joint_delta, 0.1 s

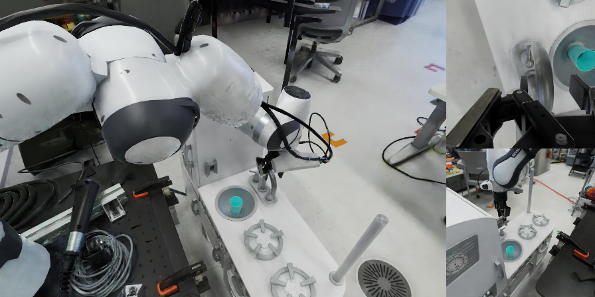R joints -6 70 21 -74 -26 138 -59, 698 135 167, -3 6 -100, -99 16 4, 50. Camera 320 -346 865, 27 67 -70, 93 -37 0

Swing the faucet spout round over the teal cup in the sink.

R519517481511483521512501
